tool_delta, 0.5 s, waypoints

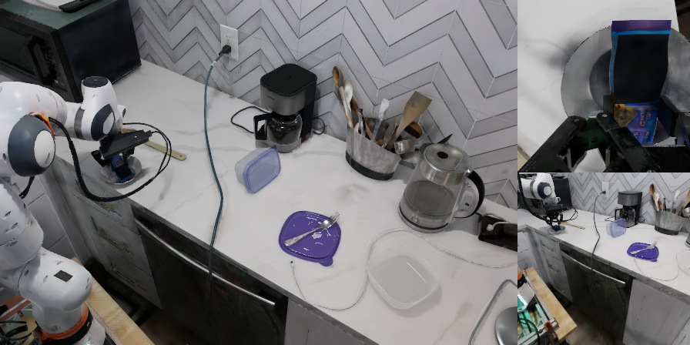R -461 1014 1056, -5 100 7, -80 0 -59, 42. Camera 1055, 0 70 71, 100 0 0

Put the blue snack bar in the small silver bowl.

R501501499500500500515
